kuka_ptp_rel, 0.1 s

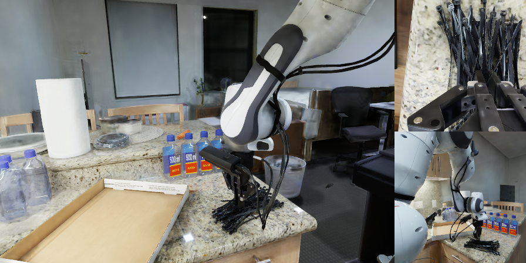R joints -6 20 10 -129 -6 149 93, 541 41 40, 1 0 -100, 99 13 1, 12. Camera 11 435 422, 87 -43 -24, -45 -89 -2

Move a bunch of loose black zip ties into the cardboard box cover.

PTP_REL {A1 0.01, A2 -0.30, A3 0.02, A4 0.05, A5 0.13, A6 -0.35, A7 -0.07}
GRIP(0.0)
